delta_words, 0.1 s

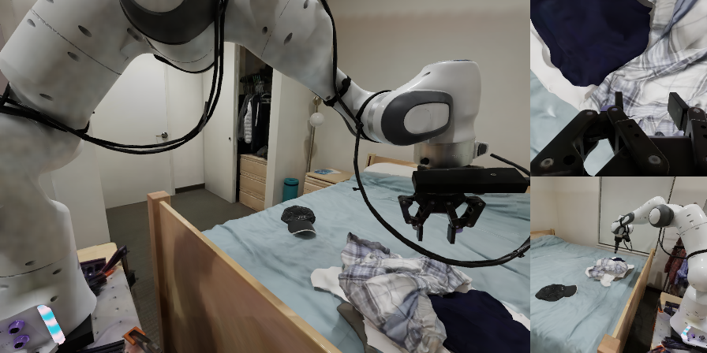R 386 225 415, 23 97 4, -90 19 39, 50. Camera 594, 2 26 96, 100 -6 0

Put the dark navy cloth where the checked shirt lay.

R right 6 up 13 near 26 tipaway 2 cw 13 close 1
